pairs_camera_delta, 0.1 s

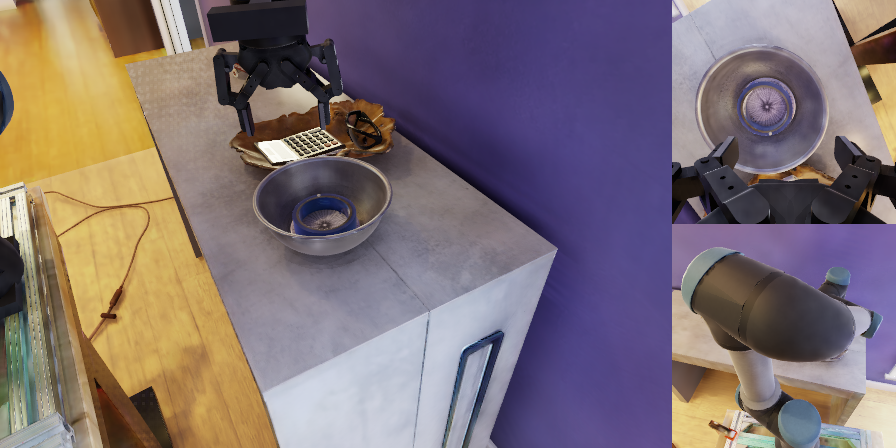R -63 -124 555, 8 77 64, -100 7 3, 85. Camera 440, -6 -77 -64

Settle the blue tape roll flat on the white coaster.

position x=-1 y=+2 z=+1 rotation rx=+0.0 ry=-0.2 rz=+0.2 grip=-1
